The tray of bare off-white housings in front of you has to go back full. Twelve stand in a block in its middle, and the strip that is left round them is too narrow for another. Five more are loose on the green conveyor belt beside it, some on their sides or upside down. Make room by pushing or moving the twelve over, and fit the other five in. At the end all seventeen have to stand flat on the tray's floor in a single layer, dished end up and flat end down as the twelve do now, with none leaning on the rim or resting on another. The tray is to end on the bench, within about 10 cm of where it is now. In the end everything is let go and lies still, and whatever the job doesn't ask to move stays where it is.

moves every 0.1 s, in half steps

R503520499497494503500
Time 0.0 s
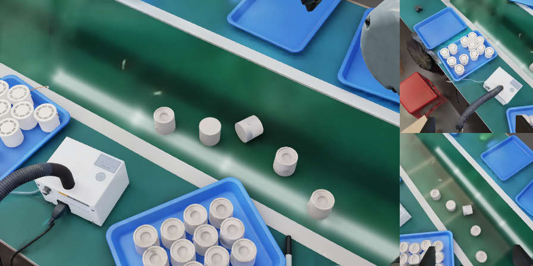C555 R551615388487589543594497535087 L413611339481588544594503534087

R507540499494488504500
R515586495488476502500
R524626495486466498500
R532664492483458495500
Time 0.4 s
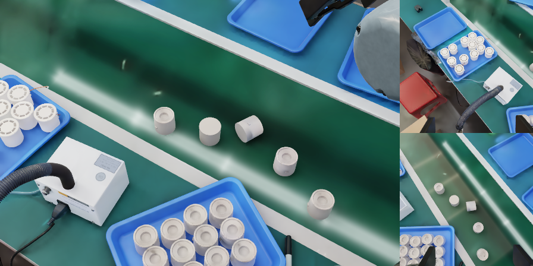C555 R552621388483590540591499540087 L413611339481588544594503534087

R536688491482454492500
R540702488481450490500
R540710488481448488500
R542714487482448486500
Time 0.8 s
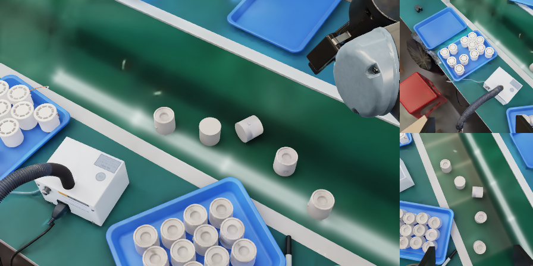C555 R556647387480594527580500560087 L413611339481588544594503534087

R542716487482448486500
R543716486483448484500
R543716486484448482500
R543716486485448483500
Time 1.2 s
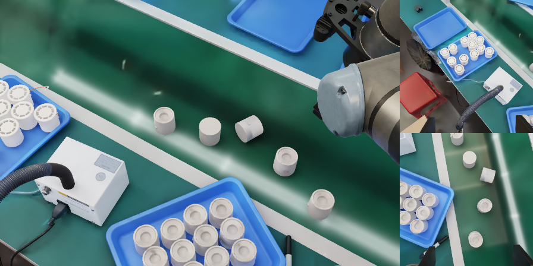C555 R561673386482597516565499576087 L413611339481588544594503534087

R545716486486446481500
R545716486486446481500
R545716486489446480500
R546716484489448480500
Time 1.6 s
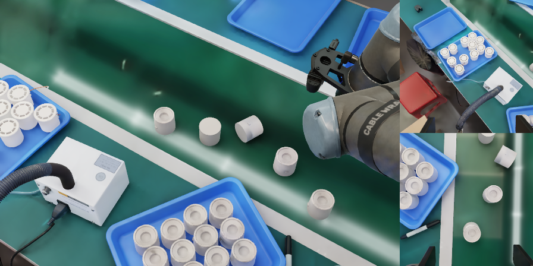C555 R566699385487599508547499588087 L413611339481588544594503534087

R546716484490448478500
R545710486491448479500
R545706486493450480500
R538674488494458482500
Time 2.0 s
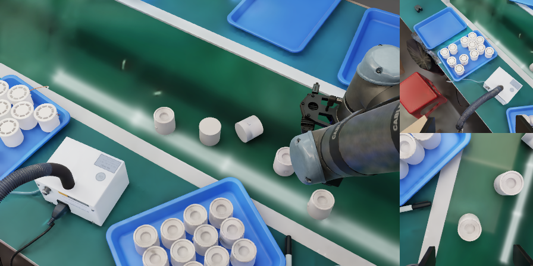C555 R572724384494600502527500596087 L413611339481588544594503534087

R531644489495464485500
R522596490498476490500
R514560493499484493500
R506532496500492496500
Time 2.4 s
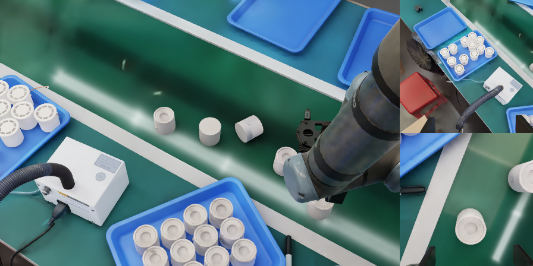C555 R575738383499600500515500599087 L413611339481588544594503534087

R503516497
R501508498
R501504498
hold
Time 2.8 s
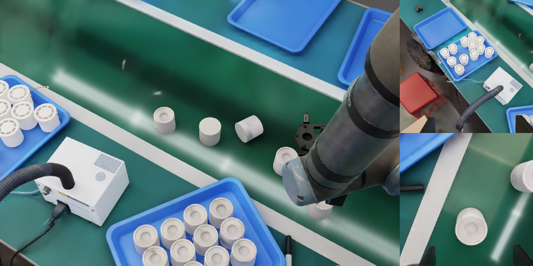C555 R575739383500600500514500599087 L413611339481588544594503534087

hold
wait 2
R500514500
R500530500
R498564499500500500485
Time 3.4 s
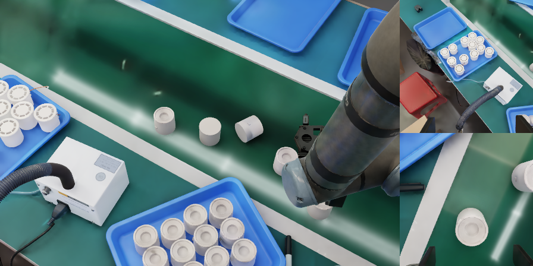C555 R575741382500600500514500599087 L413611339481588544594503534087

R498594499500500500485
R498600499500500500485
R499598502
R499582502500500500495
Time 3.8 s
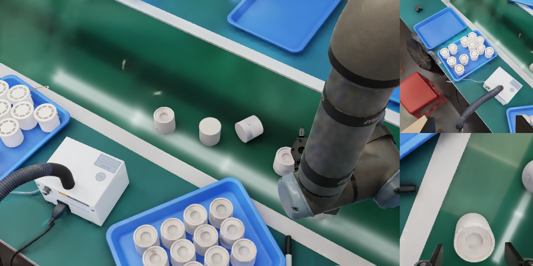C555 R575752382500600500514500599072 L413611339481588544594503534087

R499568502
R499548502
R499530502
R499514502500500500462
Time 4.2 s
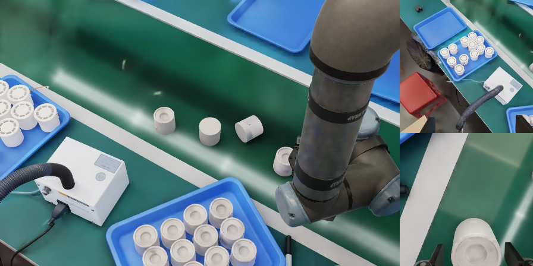C555 R575759382500600500514500599072 L413611339481588544594503534087

R499504502500500500462
R499500502500500500462
hold
R499500502500500500473
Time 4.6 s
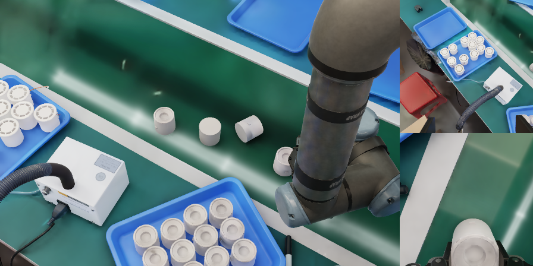C555 R575759382500600500514500599050 L413611339481588544594503534087

R498500504502500501484
R498500504502500501484
R498500504502500501484
R499500502
hold
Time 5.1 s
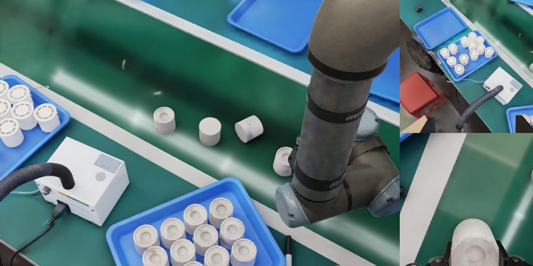C555 R575759383500600501514499599050 L413611339481588544594503534087

hold
R501480498
R501462498
R501422498
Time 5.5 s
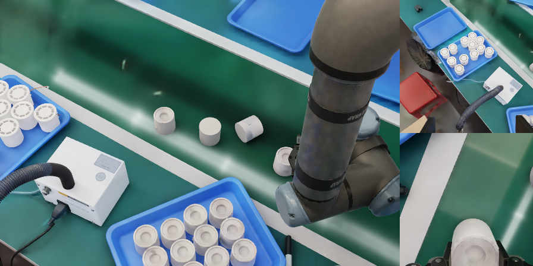C555 R575757383500600501514499599050 L413611339481588544594503534087

R499390497
R492392492
R488404488
R463430469
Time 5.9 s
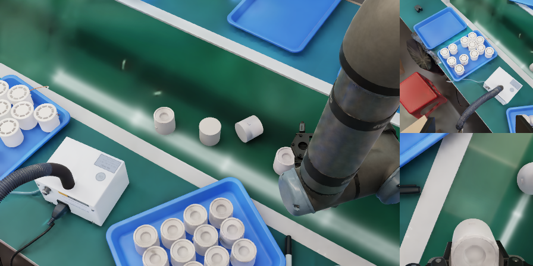C555 R574745382500600501514499599050 L413611339481588544594503534087

R442452452500498500490
R407468426500496500490
R380478404498494499490
R362484390500492500490
